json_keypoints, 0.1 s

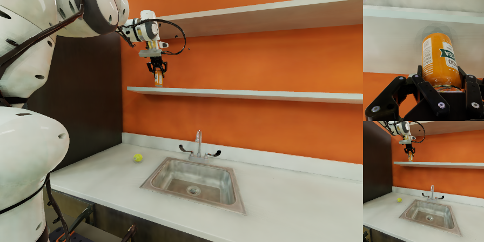R 733 51 706, 50 1 -87, -5 100 -2, 58. Camera -94 -348 539, 95 25 -15, 27 -96 5
{"arm": {"points": [673.6, 49.6, 809.9, 735.1, 12.0, 706.5, 731.4, 89.5, 705.2]}}

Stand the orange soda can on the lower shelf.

{"arm": {"points": [683.7, 57.3, 805.2, 744.5, 43.2, 701.0, 741.4, 81.1, 701.0]}}
